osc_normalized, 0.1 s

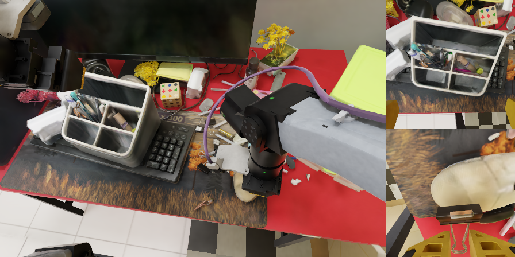R 223 -76 72, -4 -5 -100, 99 -14 -4, 12. L 279 298 302, 45 -1 -89, 0 -100 1, 93. Camera 56 -1 558, 50 15 -85, 15 -98 -8

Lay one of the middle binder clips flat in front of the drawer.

[-0.045, -0.069, -0.008, -0.007, -0.007, -0.082, 0.84, 0.000, 0.000, 0.000, 0.000, 0.000, 0.000, -1.00]
